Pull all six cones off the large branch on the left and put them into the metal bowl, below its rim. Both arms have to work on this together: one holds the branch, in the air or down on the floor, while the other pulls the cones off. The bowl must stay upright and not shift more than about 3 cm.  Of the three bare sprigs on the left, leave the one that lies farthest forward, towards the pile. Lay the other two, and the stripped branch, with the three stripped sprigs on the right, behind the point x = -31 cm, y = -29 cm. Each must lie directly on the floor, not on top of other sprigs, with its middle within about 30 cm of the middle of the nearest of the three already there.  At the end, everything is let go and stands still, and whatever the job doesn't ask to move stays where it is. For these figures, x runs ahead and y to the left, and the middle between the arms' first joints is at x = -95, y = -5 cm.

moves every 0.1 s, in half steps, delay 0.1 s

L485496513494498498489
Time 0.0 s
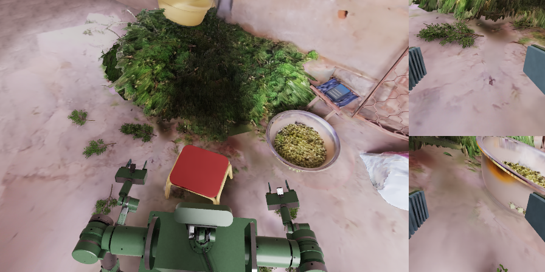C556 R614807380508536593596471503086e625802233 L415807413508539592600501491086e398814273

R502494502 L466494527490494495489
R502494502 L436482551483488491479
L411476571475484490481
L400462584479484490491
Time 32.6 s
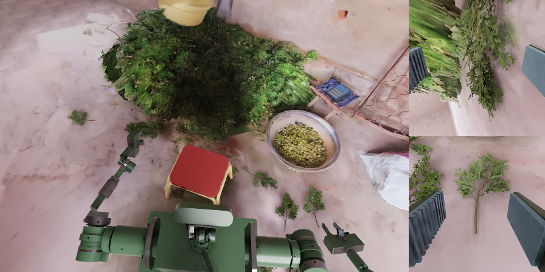C556 R675818327492555583600501509055e611803231 L406832477519541589491591460083e371800331

hold
L500504500
L500508500500498500500
L500510500
L500508500500496500500
L500508498
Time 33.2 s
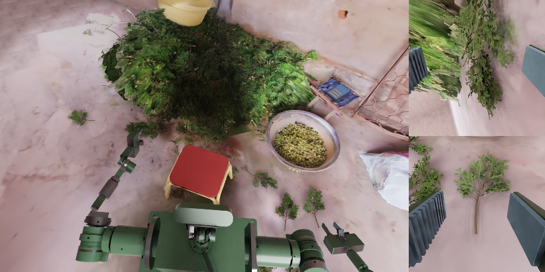C556 R675818327492555583600501509055e611803231 L405833477517541590491591460083e372801330

L502510498
L500510500500498500500
L500506500
L502508500
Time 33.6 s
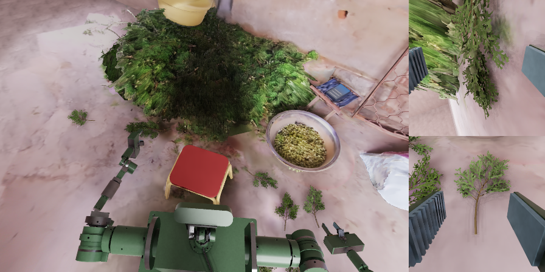C556 R675818327492555583600501509055e611803231 L405835477516541590492591460083e375803330

L500510500
L500508500
L500508500
L500510500
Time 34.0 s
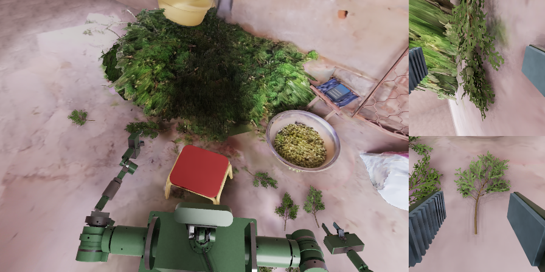C556 R675818327492555583600501509055e611803231 L405836477516541590492591460083e376803330

L500510500
L500500500
L500500500
hold
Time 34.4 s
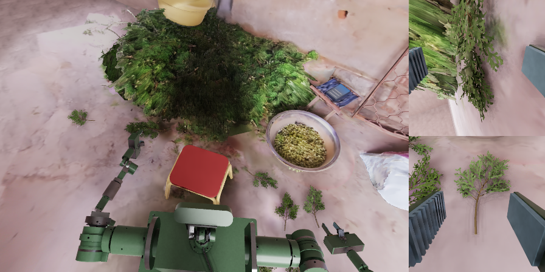C556 R675818327492555583600501509055e611803231 L405837477516541590493591460083e376803330

L500500498
L500498498
hold
hold
hold
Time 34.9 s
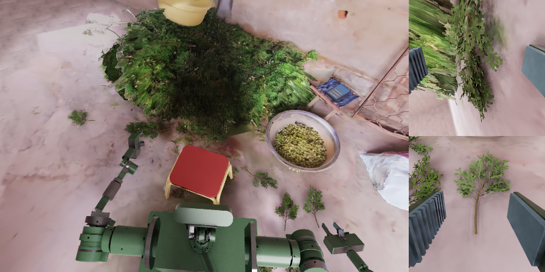C556 R675818327492555583600501509055e611803231 L405837477516541590492591460083e376803330

L500496498
L500494500
L501494510
L502494520500502500500
L502496530
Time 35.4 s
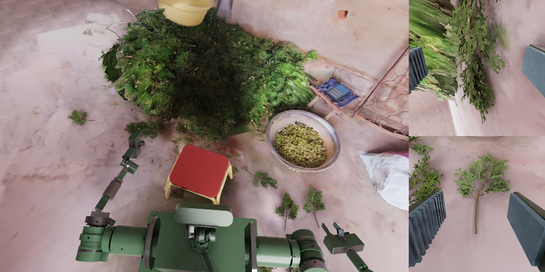C556 R675818327492555583600501509055e611803231 L406836478517541590493591459083e376803331

L503498536502504500500
L507496536
L504496532
L506498528500500500484
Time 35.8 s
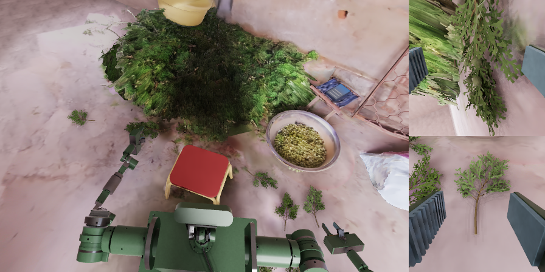C556 R675818327492555583600501509055e611803231 L406836485518541589491591460083e376800338

L506498526500500500484
L503496516500500500460
L502496504500500498460
L500498498500500500460
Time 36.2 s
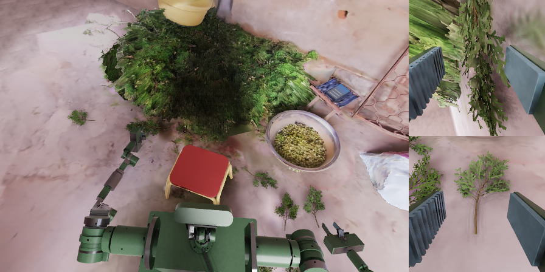C556 R675818327492555583600501509055e611803231 L407836489518541589492591460034e378798342

L500500496500500500465
L500500496502500500480
L500498496502500500488
L498498498500500500488
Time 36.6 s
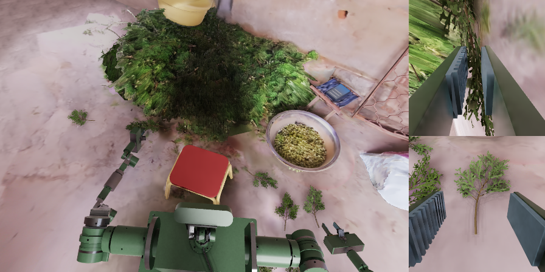C556 R675818327492555583600501509055e611803231 L406836488518541589491591460012e377798341

L500500498500500500488
hold
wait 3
L498488496
L498478494
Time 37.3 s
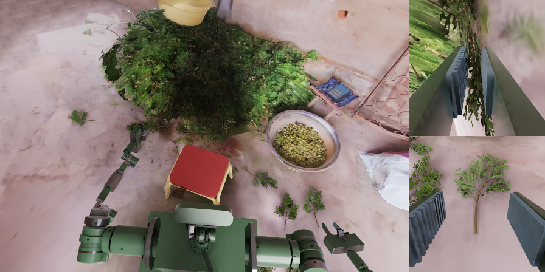C556 R675818327492555583600501509055e611803231 L407836488518541589491591460012e377798340

L499460488
L499446484500502500490
L513428485504516506490
L527416486509526511490
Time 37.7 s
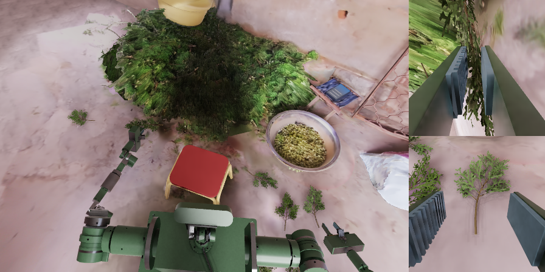C556 R675818327492555583600501509055e611803231 L409825484522540589489591461012e369794340

L553408486511532515490
L579406488513538517490
L593412487511534515490
L597418487509530513490
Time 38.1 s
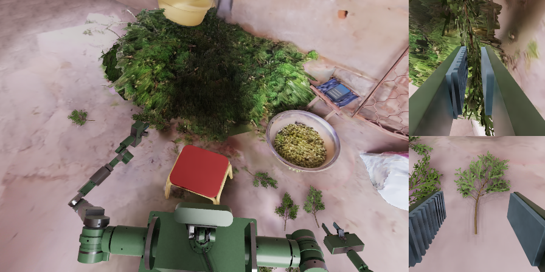C556 R675818327492555583600501509055e611803231 L424805481540537584470592474012e356780347

R498486504500500502507 L605426486509528513490
R494472506500498504507 L609428484509526511490
R482442527499496510510 L613434481509524511490
R471414546497494516508 L615436483509524511490
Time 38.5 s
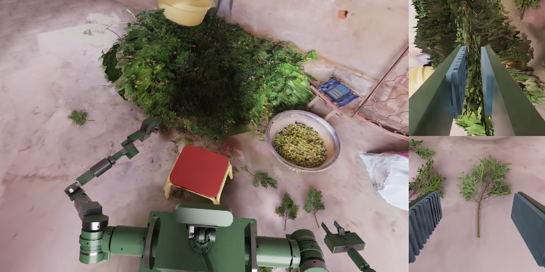C556 R674812329489556582599506510068e616802232 L447791478553537577457589487012e356769358

R461408567499492514500 L617442481509524511490e534460556
R452412582499494514500 L617444481509522511490
R445420592501494512500 L623448479509522511490
R441428599501494510500 L623450477507522512490
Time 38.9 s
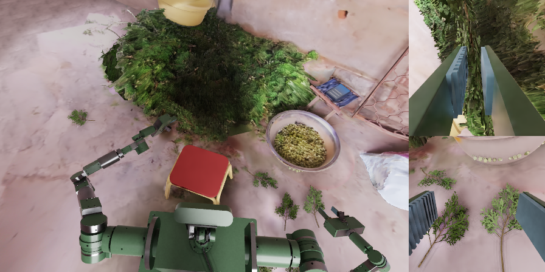C556 R663793347478554581597519514070e632802241 L473781473562538569448585500012e365762369

R440434603499494510500 L624454475507520512490e578496544
R440436603501494510500e578490580 L625456477509520513490e589510537
R438440605501496510500e573486589 L628466470509522511490
R436444607501496508500 L626468470509522511490
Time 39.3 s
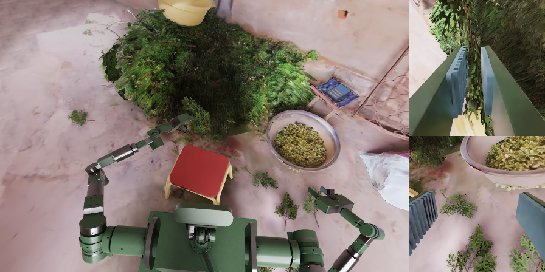C556 R651782366470553579595527517070e645801256 L497773468568540561442580512012e379760377

R436444607501494508500 L626472468509522513490
R436446607501496510500 L628470466511522513490e604498524
R436448609501496510500 L628476462511522513490e611510516
R434448609501494510500 L629484458509522513490
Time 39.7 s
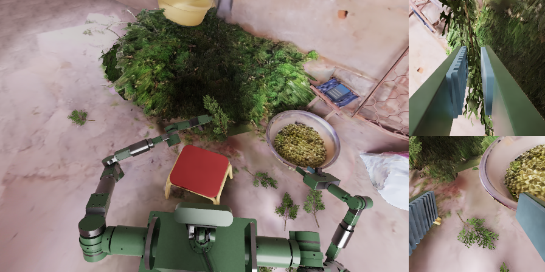C556 R634770392463551578591536520070e655797285 L527768460574544552436571530012e402755385

R434450609501496510500 L627486456513524515490
R432454609501496510500 L625488454515526517490e609486504
R430452610501494512500 L625494450517530519490e616492493
R428452610501494514500 L626498444517530517490
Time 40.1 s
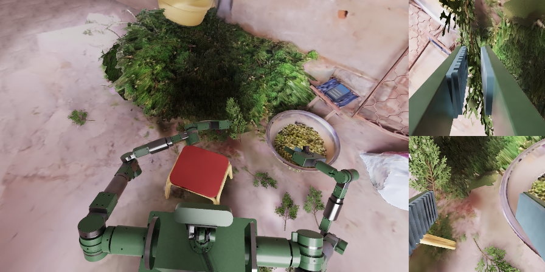C556 R620760416456548576587544523070e653793313 L554767451576549542436557551012e424750387

R430454606501496514500 L620492445521532518490
R431456601499494514500 L614488447526538520490
R449468574501494512500 L583486462519530515490e591484477
R467478547501498508500 L556486476513518509490e572508470
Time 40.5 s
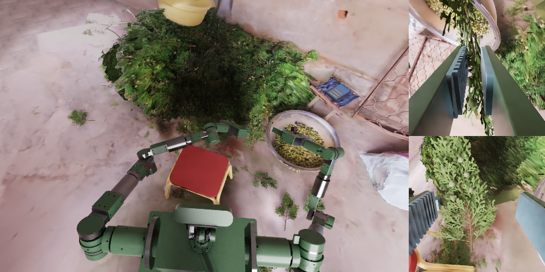C556 R606751437449543575581552526070e644788332 L576764442579553531445538574012e443743386

R484490521 L529496486504508504490
R494494504 L508496495
L500498500
hold
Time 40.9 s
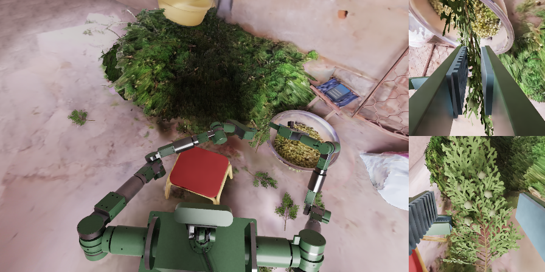C556 R605751440449543575581553525070e641787337 L581764439579555529447536577012e450743383

hold
R495504512498498500491
R490508525496496498491
R485510539494496496480
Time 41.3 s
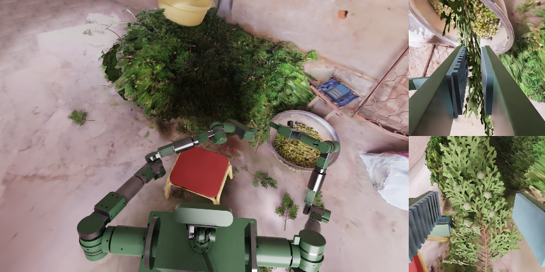C556 R604751441448543573580554525063e641786338 L581764439579555529447536577012e450743383

R482512552490496497482
R478512552490496497482
R478510548492496497485
R481512536496496498494
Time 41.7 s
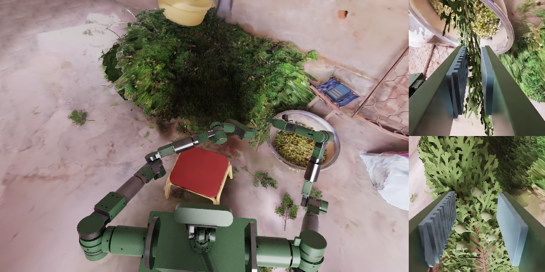C556 R600755453447551568581554523033e637780346 L581764439579555529447536577012e450743383

R482512525
R489510515500500500474
R494504506500500500475
R498500502500500500485
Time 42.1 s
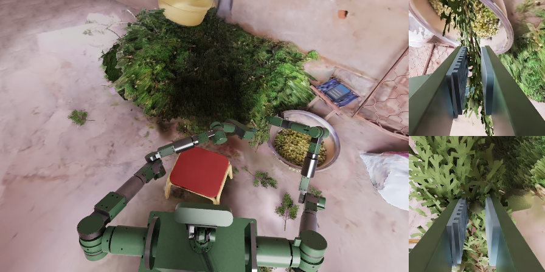C556 R597757456446551567581554524013e635779349 L580764439578555529446536576012e450743383

R500500500500500500488
R500500500500500500488
R500498500500500500488
hold
R502498498
R502498496
R509490487
R518482479
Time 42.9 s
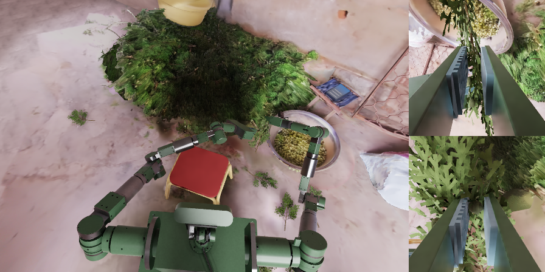C556 R598757456447552567581553524013e635779349 L580764439579554529447535577012e450743383

R520480474
R520482474e506502496
R513490485e500502498
R504498496
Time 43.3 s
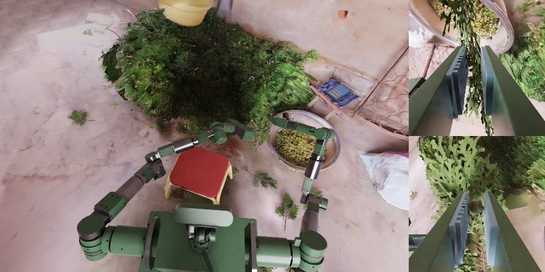C556 R602752451446551568581554524013e637779348 L580764439579554529447535577012e450743383

hold
hold
R524514498502500496490
R548526494501502492490
R584550498499506488490
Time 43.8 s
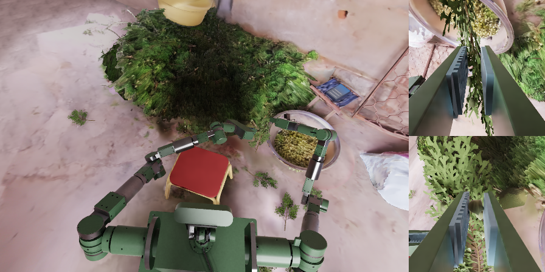C556 R605754450447552568582551525013e639779346 L580764439579554529447535577012e450743383

R608570502501506484490
R613582512501506482490
R608586522501506482490
R600590529501506484490
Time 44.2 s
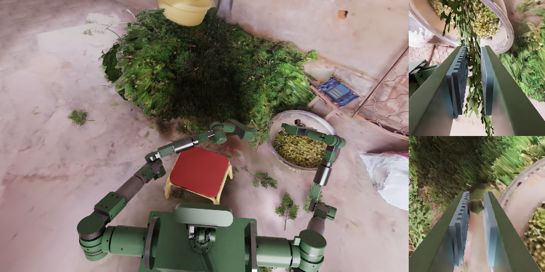C556 R630772453458557570590539521013e647781338 L580764439579554529447535577012e450743383

R597594531501504484490
R591600533499504484490
R585602536499506484490
R579608532501506484490
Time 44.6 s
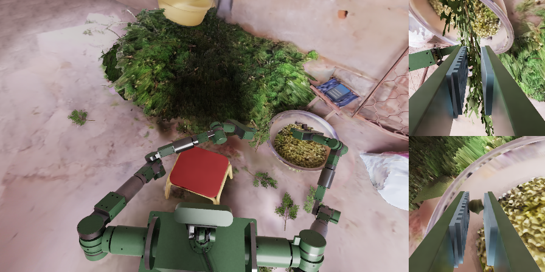C556 R650794460468562572594527518013e650782335 L580764439579554529447535577012e450743383

R573612531501506484490
R558608524501506486490
R544602519501504488490
R523572510499502492514
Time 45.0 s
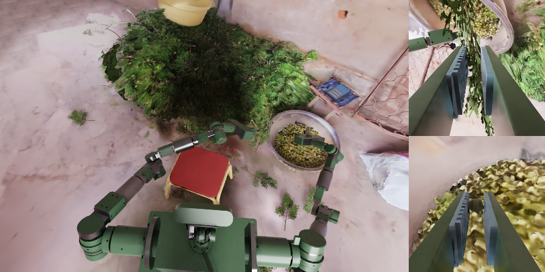C556 R664817466479564574598515515013e649783335 L580764439579554529447535577012e450743383

R506544502500502498505
R502520500500500500510
R500506500500500500509
hold
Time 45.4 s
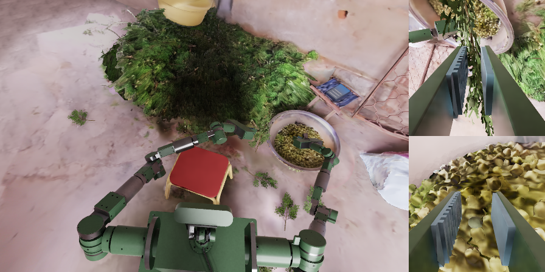C556 R664823467480564574598514514030e648783335 L580764439579554529447535577012e450743383

hold
hold
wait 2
R487476493500498504500
R475452488499496508500
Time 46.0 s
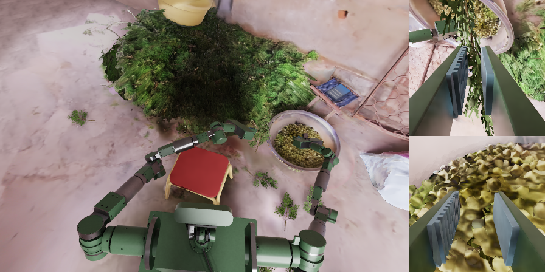C556 R663821466479564574598515515030e648784335 L580764439579554529447535577012e450743383

R456420477499496510500
R439392466501494514500
R433390459501494514500
R431392457499494512500
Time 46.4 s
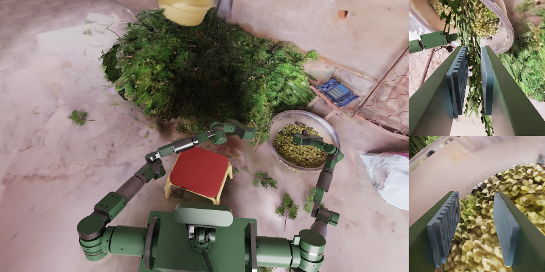C556 R652803461471562573595524518030e649784333 L580764439579554529447535577012e450743383

R425394458499494514500
R423396458499494514500
R417400460499494514500
R411400463501496516500
